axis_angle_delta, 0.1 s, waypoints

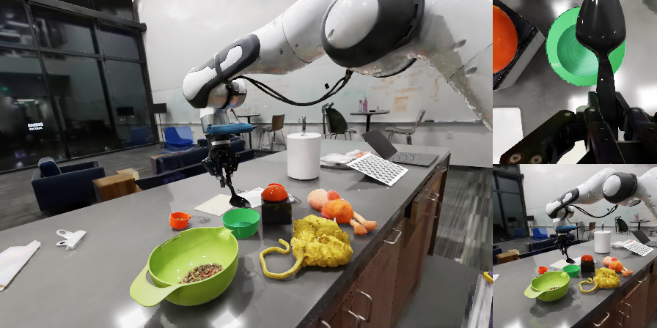R 669 27 144, -25 6 -97, 15 99 3, 21. Camera 106 410 382, 74 -62 -26, -66 -75 -6

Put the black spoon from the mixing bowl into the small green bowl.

position: 1.2 -0.8 0.0; rotation: -0.87 -0.48 -0.14 1.8; gripper: 0.0
